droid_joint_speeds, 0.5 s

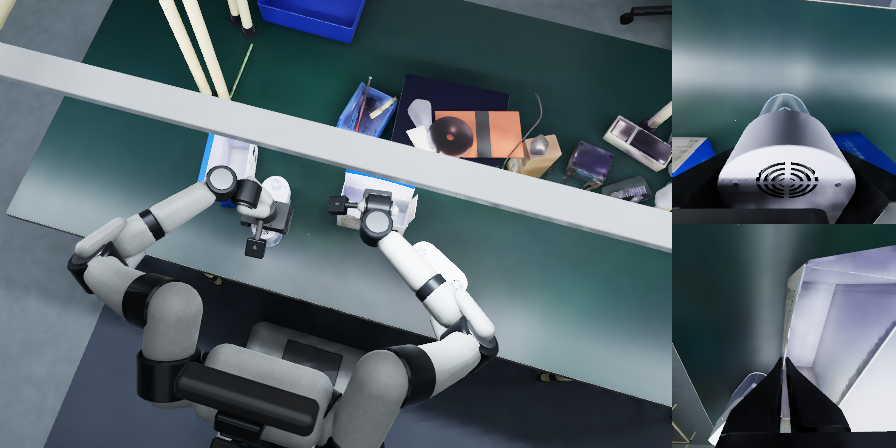R joints -35 34 -56 -109 -43 47 -85, 443 -85 86, 0 0 -100, 99 14 0, 4. L joints -25 54 -39 -113 -49 -49 -76, 371 159 73, 0 -1 -100, -7 100 -1, 67. Camera 41 -98 1319, 29 8 -95, 28 -96 1

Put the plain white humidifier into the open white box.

[-0.12, 0.12, -0.04, 0.06, 0.16, -0.52, 0.12, 0.96, -0.34, -0.03, 0.07, 0.24, 0.42, -0.13, -0.20, 0.70]
